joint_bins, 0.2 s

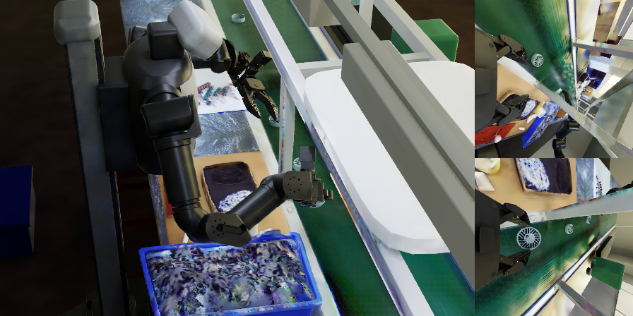R joints -13 -35 26 -112 2 36 51, 453 -73 87, 31 67 -67, 94 -30 13, 63. L joints 8 52 11 -93 35 32 -75, 393 322 144, 27 -87 -42, -78 -45 43, 79. Camera -136 -1942 1543, 15 82 -56, 98 -18 0

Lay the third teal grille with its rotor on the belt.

98 151 146 151 151 178 135 145 115 137 118 145 111 122 131 220
